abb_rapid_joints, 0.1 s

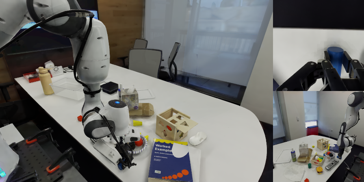R joints -30 49 0 -134 1 184 -31, 382 -215 21, -1 0 -100, 1 100 0, 28. Camera 34 -595 659, 70 57 -43, 63 -78 -1
MoveAbsJ [-29.8,49.2,0.0,-134.5,0.5,183.7,-30.8], vmax, fine, tool0;
g_MoveTo 27.7;

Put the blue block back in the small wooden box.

MoveAbsJ [-29.8,48.2,0.0,-135.2,0.6,183.5,-30.7], vmax, fine, tool0;
g_MoveTo 0.0;
